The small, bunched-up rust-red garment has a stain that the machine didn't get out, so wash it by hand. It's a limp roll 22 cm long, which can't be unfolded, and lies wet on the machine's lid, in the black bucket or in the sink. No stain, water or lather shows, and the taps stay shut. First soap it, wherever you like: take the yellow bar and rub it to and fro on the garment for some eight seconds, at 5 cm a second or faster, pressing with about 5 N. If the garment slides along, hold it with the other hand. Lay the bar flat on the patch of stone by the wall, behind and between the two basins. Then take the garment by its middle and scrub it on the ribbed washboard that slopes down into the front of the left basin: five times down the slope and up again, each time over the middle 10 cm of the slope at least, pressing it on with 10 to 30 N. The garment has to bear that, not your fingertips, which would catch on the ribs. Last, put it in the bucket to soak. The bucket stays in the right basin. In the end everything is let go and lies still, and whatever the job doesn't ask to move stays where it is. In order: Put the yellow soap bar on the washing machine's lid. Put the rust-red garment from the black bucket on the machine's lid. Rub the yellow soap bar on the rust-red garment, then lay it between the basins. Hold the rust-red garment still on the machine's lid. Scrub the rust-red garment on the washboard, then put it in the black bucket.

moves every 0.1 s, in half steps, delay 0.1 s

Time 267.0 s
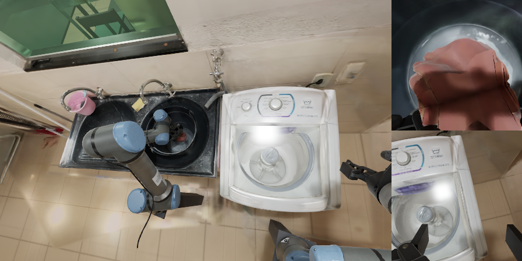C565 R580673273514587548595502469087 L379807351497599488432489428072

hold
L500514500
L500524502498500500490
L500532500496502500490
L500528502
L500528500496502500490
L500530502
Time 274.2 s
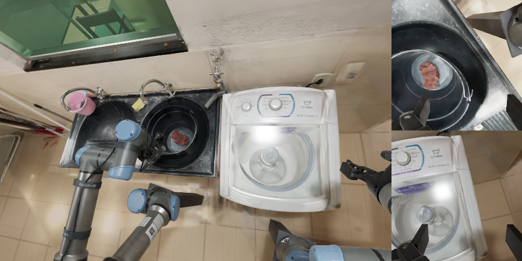C565 R580673273514587548595502469087 L392707304484599501432490427087

hold
hold
hold
hold
hold
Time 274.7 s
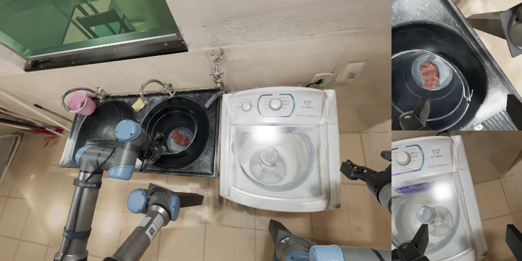C565 R580673273514587548595502469087 L392707304484599501432490427087

hold
hold
hold
hold
hold
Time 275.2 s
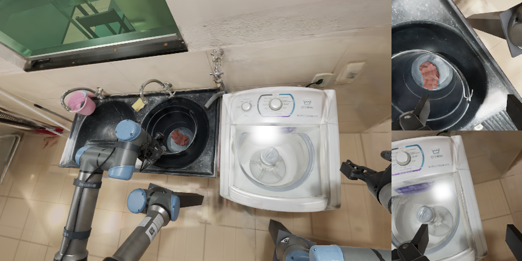C565 R580673273514587548595502469087 L392707304484599501432490427087

done
